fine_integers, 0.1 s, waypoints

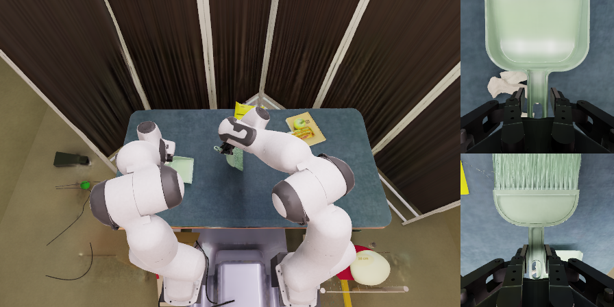R 515 91 158, -1 50 -87, -100 -1 1, 20. L 444 397 103, -3 7 -100, -100 -2 3, 35. Camera -91 31 1247, 47 2 -88, 3 -100 -1
51547,9109,15846,-19450,19202,5230,2018,44364,39669,10250,-22229,21772,1090,3477

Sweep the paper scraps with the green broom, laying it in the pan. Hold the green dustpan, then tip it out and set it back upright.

49482,6566,15993,-19730,19605,4428,0,43497,35601,9887,-22060,21264,1382,0
